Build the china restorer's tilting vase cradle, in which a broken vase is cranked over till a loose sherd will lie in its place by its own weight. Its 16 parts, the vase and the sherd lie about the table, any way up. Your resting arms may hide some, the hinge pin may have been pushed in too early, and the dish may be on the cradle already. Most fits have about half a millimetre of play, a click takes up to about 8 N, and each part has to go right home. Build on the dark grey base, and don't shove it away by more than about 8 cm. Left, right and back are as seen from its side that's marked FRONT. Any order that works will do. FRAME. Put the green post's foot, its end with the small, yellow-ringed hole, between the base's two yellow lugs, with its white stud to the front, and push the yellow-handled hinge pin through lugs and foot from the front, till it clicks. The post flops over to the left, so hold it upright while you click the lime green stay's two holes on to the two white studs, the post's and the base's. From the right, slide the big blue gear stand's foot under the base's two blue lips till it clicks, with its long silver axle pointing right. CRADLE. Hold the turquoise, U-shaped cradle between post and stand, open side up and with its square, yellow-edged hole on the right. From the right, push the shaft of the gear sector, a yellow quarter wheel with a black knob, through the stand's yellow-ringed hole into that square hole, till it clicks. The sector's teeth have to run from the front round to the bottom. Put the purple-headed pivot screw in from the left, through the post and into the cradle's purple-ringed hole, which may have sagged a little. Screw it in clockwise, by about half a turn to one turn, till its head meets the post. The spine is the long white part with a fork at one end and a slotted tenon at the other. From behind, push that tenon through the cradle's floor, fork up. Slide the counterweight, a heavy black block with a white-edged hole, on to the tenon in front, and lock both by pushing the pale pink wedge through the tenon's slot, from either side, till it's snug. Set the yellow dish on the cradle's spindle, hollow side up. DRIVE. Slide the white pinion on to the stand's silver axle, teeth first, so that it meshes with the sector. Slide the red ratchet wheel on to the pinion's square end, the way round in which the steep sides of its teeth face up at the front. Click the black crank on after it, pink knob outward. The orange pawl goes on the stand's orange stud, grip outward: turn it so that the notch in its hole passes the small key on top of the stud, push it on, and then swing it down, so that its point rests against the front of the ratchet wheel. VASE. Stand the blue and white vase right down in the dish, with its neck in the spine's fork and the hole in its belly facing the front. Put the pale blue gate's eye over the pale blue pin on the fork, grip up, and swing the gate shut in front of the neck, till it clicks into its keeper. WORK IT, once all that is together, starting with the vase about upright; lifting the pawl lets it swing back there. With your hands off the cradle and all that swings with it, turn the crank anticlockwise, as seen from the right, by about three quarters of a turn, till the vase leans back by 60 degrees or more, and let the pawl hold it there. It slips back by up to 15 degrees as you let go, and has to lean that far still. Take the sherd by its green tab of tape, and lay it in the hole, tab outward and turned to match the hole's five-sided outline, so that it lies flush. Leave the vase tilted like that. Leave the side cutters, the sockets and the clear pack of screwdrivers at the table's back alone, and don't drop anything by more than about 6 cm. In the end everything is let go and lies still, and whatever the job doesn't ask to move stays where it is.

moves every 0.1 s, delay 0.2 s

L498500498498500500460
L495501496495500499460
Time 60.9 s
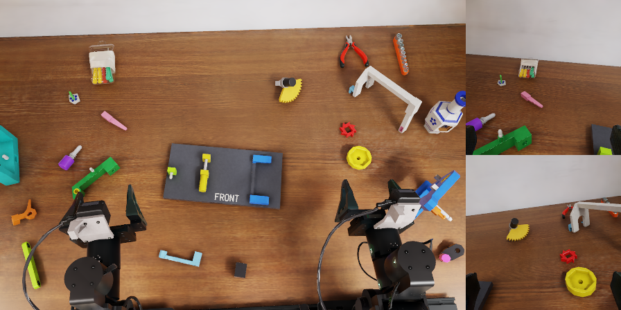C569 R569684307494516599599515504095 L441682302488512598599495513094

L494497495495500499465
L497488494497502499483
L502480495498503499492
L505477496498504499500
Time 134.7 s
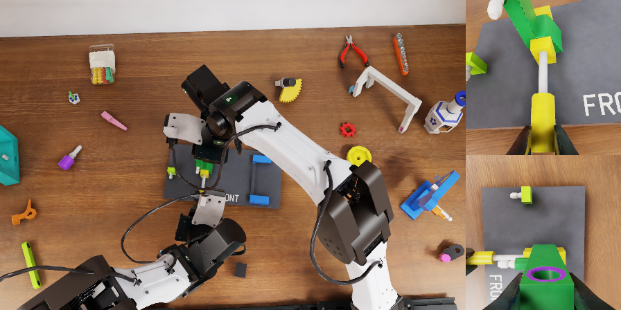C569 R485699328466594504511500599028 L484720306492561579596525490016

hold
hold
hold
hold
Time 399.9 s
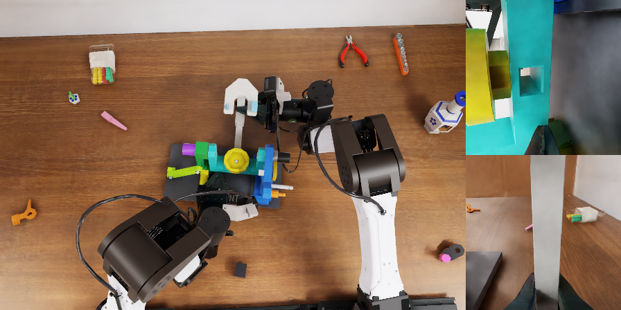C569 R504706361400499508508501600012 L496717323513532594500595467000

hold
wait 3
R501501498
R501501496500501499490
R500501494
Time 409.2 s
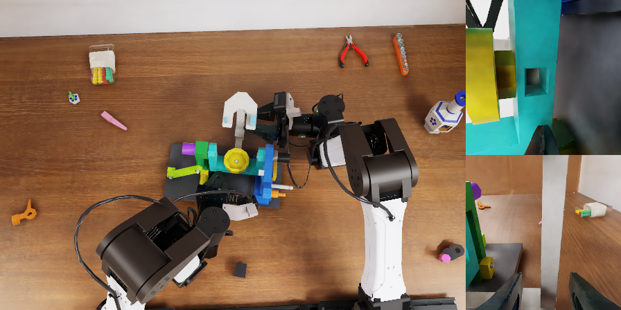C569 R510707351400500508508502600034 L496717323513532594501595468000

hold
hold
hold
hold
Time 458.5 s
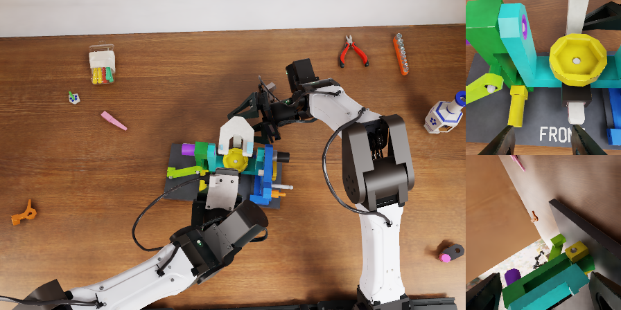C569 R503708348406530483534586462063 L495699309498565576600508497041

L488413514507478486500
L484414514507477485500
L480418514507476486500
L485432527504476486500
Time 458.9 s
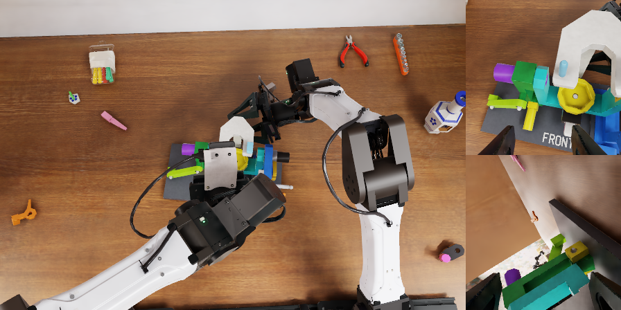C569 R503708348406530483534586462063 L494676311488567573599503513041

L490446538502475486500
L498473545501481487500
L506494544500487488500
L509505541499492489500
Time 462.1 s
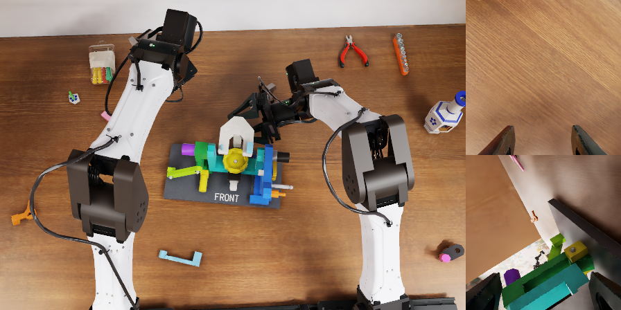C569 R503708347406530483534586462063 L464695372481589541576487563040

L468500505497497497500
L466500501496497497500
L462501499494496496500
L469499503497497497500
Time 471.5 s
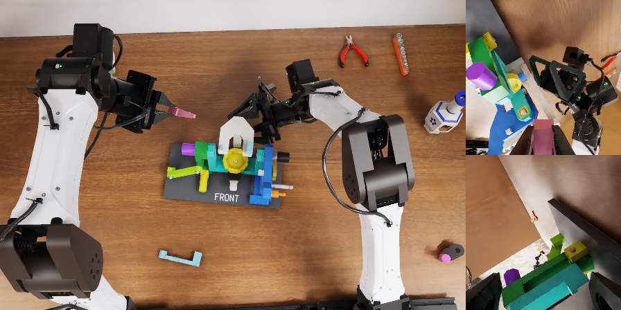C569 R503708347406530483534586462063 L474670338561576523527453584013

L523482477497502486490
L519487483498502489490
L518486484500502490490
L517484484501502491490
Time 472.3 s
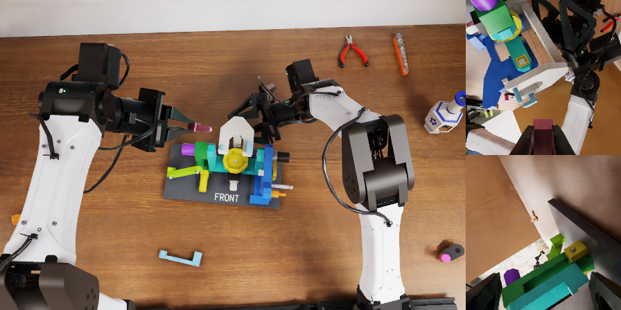C569 R503708347406530483534586462063 L484664327574564518518455587013

L511486491502502495490
L510486491502502495490
L510486491502502495490
L510487491502502495490
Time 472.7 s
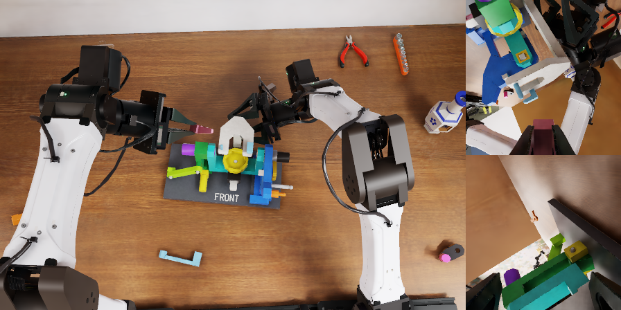C569 R503708347406530483534586462063 L484664326576563517517455588013

L508488493502501496490
L505493496
L502498499
hold
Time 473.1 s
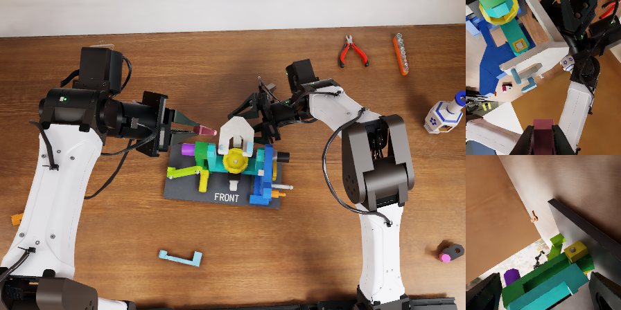C569 R503708347406530483534586462063 L487661324578560518517453586013

hold
hold
R508483503505499500477
R517467506509498500477
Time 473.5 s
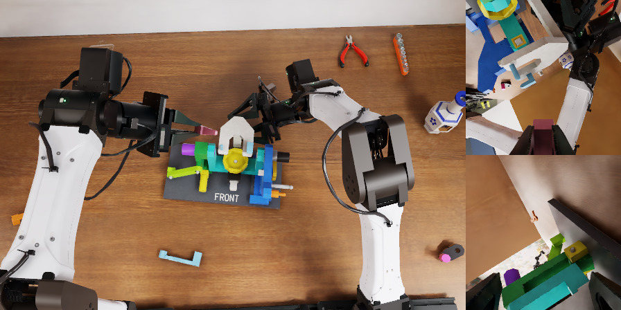C569 R503708347406530483534586462063 L487661324579559518516453587013

R513445510521496501489
R504429515533494502500
R497419507537493501500
R494413502538493501500
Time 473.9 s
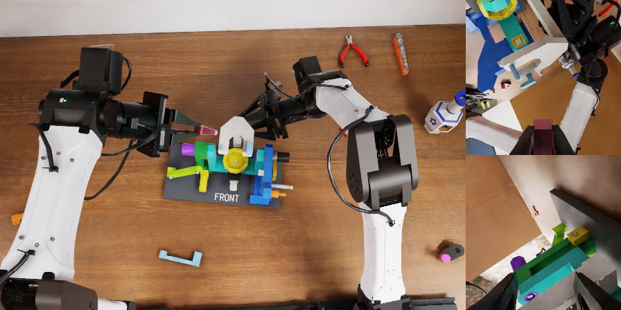C569 R507703347407531482536585462041 L487661324579559518516453586013

R492418496537492500500
R491427491535492499500
R492438489534492499500
R494443488533493498500
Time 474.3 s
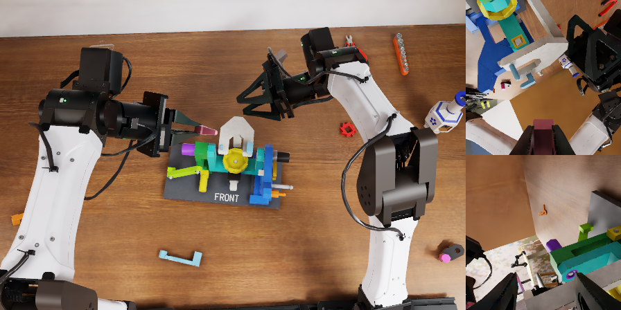C569 R506681348407534486536593491041 L487661324579559518516453586013

R495446487533494498500
R495447486534494498500
R495450485534493499500
R496455485533493499500
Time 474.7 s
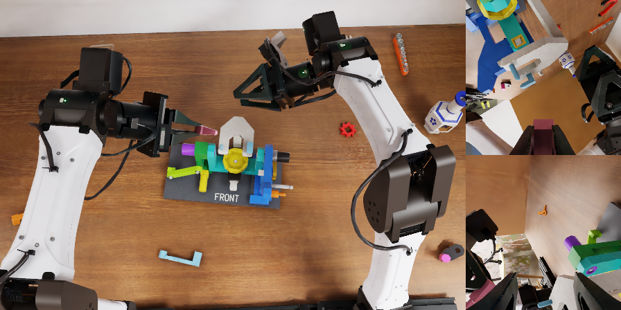C569 R505667344408538490536592518041 L487661324579559518516453586013

R496460486533494498500
R497462485533494498500
R497465483532494498500
R498470483531494498500
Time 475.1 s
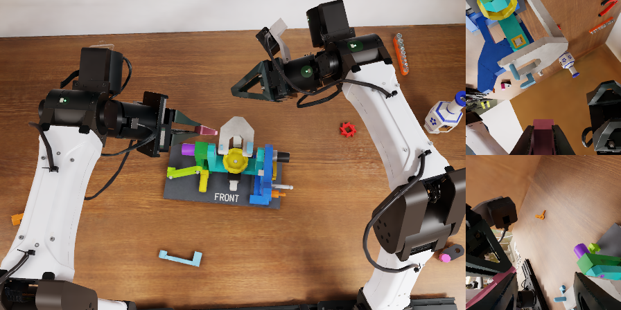C569 R504656340409540495534582546041 L487661324579559518516453586013

R498474484530495497500
R498476484529495497500
R498477484530495497500
R499477484530496497500
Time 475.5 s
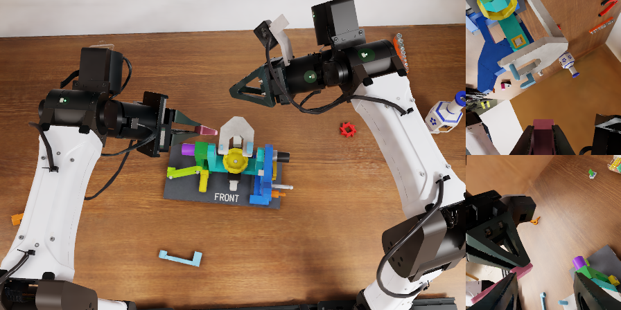C569 R503648336409541501530566569041 L487661324579559518516453586013

R500479484530496497500
R500481484529496497500
R500483485529496497500
R500486485529497497500
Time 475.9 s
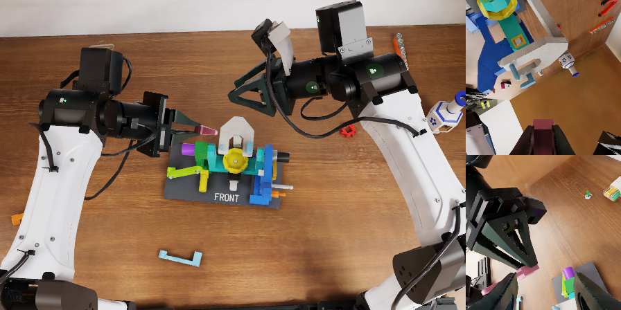C569 R502642332409540508527544586041 L487661324579559518516453586013

R501489485530497497500
R501492484529498497500
R502497484529498497500
R502501484528498497500
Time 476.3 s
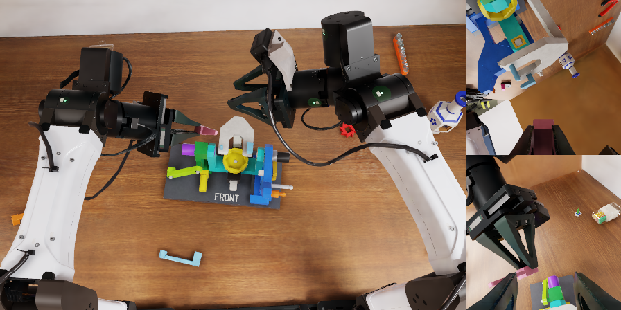C569 R502640329408537515523518596041 L487661324578559518516453587013

R503510485528499497500
R503516485528499497500
R504521483526500496500
R503521484523501496500
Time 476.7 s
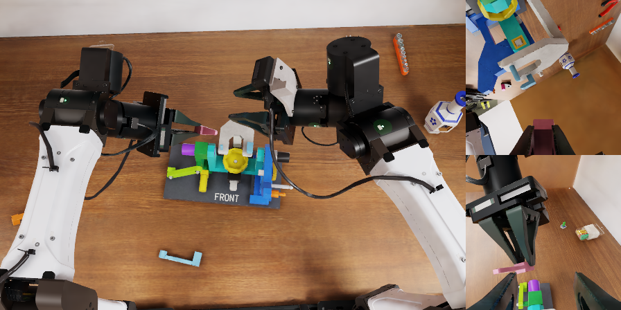C569 R502642324408532522519489598041 L487661324578559518516453587013

R503517487520501497500
R499512492515502498500
R496509496512502498500
R494506497509502498500
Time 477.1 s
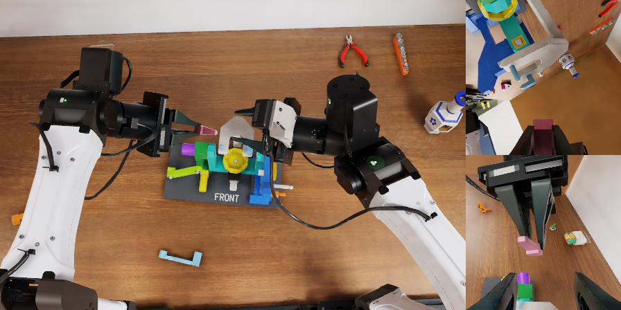C569 R503650320408528527517468593041 L487661324578559518516453587013

R495504498508502498500
R495502499507503499500
R496502499507503499500
R496504499506503499500
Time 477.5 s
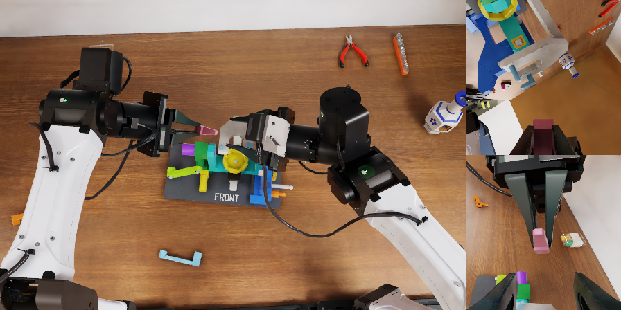C569 R501653319408527528516461591041 L487661324578559518516453587013

R496503499506503499500
R498501499505502499500
R500499500503502499500
R500497500503503500500
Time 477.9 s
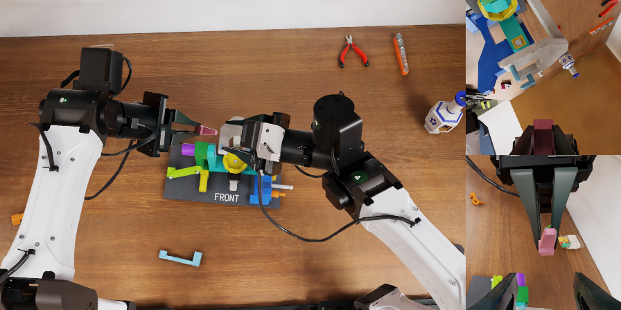C569 R499655318408526529516457589041 L487661324578559518516453587013

R500497500503503500500
R501497500502503500500
R501496500502502500500
R501495500
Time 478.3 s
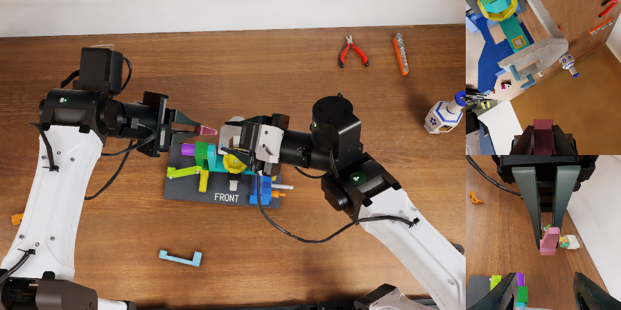C569 R499656318408526530516456588041 L487661324578559518516453587013

R500496499
R500497499
hold
hold
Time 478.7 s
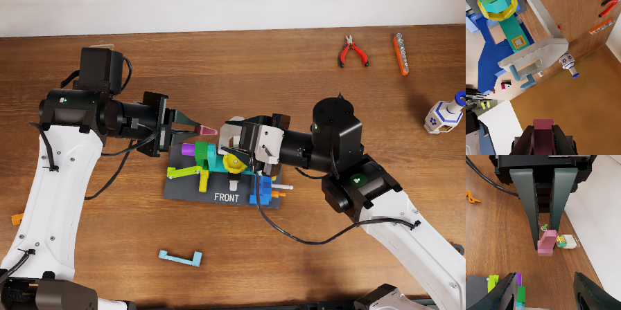C569 R499655318408525531517455587041 L487661324578559518516453587013

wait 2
R494503502
R488505505
R485507506
R486511509497501498500
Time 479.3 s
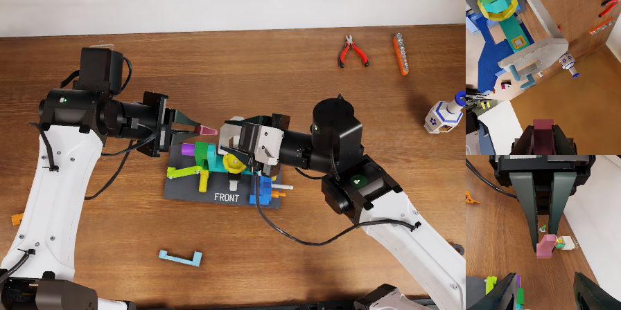C569 R498654318408524532518453586041 L487661324578559518516453587013

R487508509497501499500
R488503510
R489499510
R489498510
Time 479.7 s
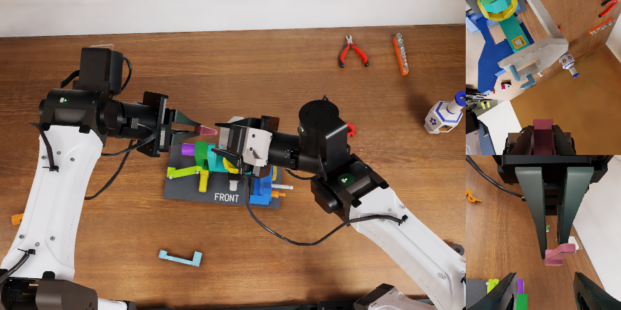C569 R494657319408526531516454587041 L487661324578559518516453587013

R489495509
R489494509
R490492510
R491492510
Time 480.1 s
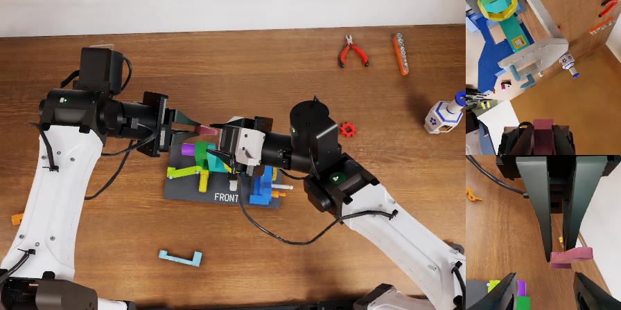C569 R492660319409527530516455588041 L487661324578559518516453587013

R493491509
R494491508
R494490508
R495490507
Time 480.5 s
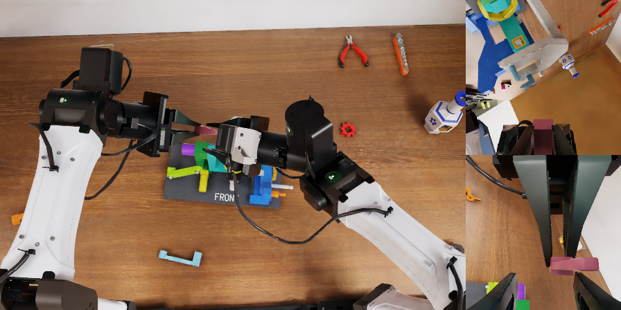C569 R491660320409527531516455588041 L487661324578559518516453587013

R495491507
R497493505
R498497503
R499499502
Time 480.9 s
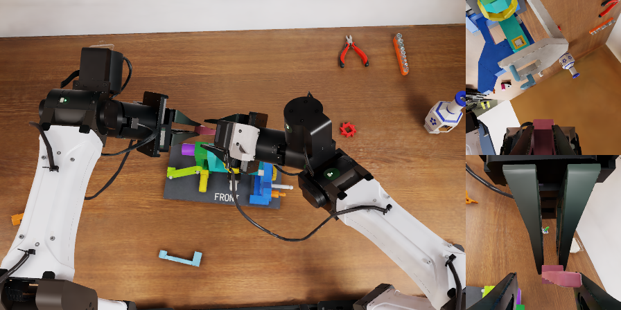C569 R490658321409526531517454587041 L487661324578559518516453587013

hold
hold
hold
R500499500500500500460
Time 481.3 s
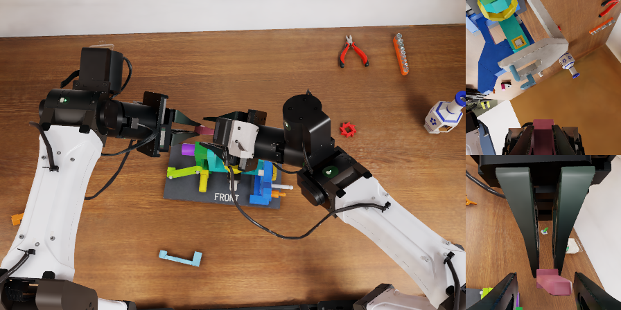C569 R489658322408526531517455587041 L487661324578559518516453587013

R500499500500500500460
R500500500500500500485
R500500500500500500487
R500500500500500500487
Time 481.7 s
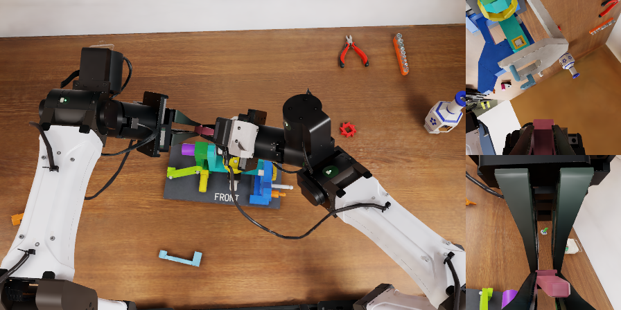C569 R489658322408525531517455587013 L487661324578559518516453587013

R500500500500500500487
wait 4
L500500500500500500524
L500500500500500500524
L500500500500500500517
hold
hold
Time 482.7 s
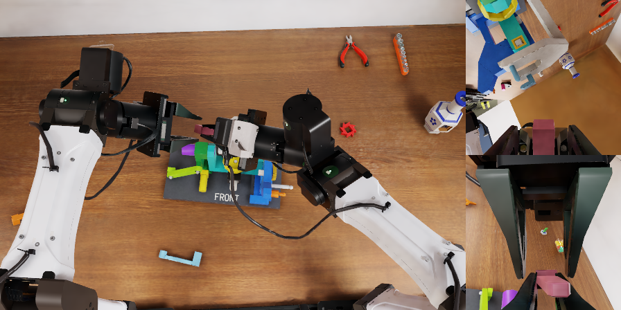C569 R489658322408525531517455587013 L487661324578559518516453587036

hold
L497497499
L493495498
L489491498
L487487499
L480479501504500500500
L477472500505501499500
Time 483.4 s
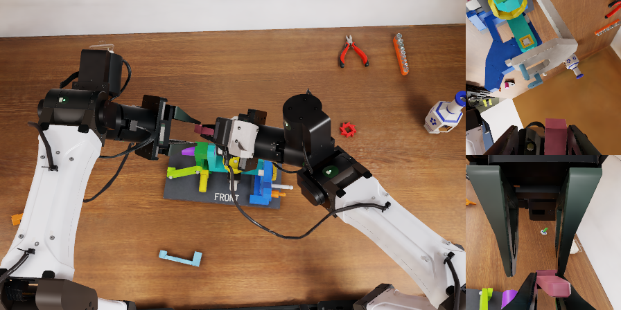C569 R489658322408525531517455587013 L486662322578561515517456588036

L483476502507501499500
L492482505508502498500
L498488503506502498500
L499488502504501498500
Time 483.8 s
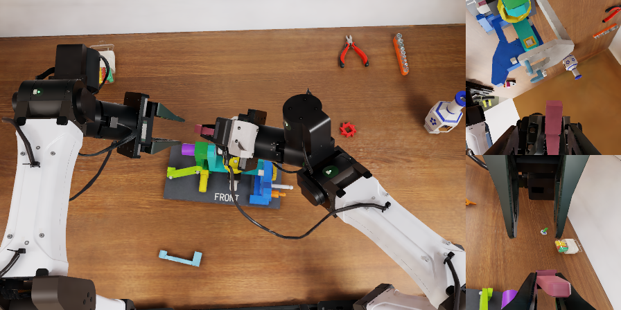C569 R489658322408525531517455587013 L480658321577562516517457589036

L498488502503500498500
L498488502503500498500
L499490502503500498500
L500494501
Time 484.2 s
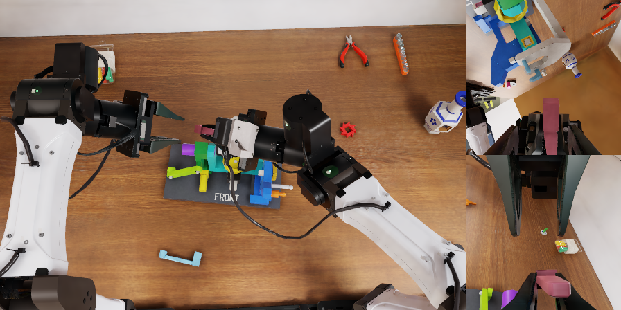C569 R489658322408525531517455587013 L480656322578561516518454587036

L500497500
hold
hold
hold
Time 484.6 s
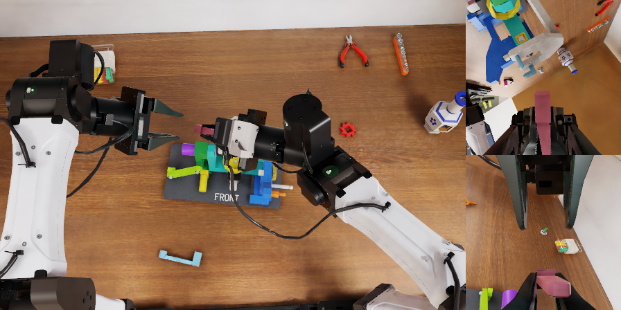C569 R489658322408525531517455587013 L479655323579559517517452586036

hold
R505491494495501500490
R510483489490502501490
R514478490485504502490
R516473494483505505490
R517476499480506506490
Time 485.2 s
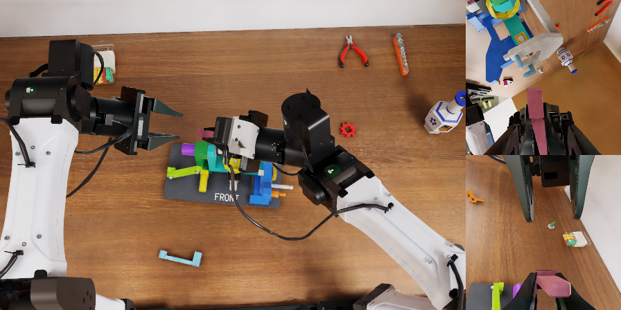C569 R490659320410531530517463591013 L479654323579559518517452586036

R518482500477506506490
R518483499476506506490
R517481498476505507490
R516482496476505507490
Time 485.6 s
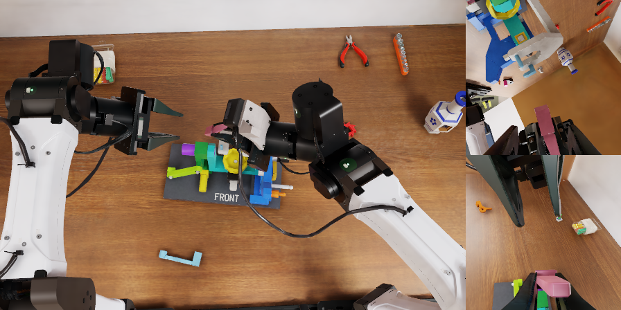C569 R495654320411535529525484596013 L479654323579559518517452586036

R515483494475505507490
R513487491475505507490
R512488490475505507490
R510491487475505507490
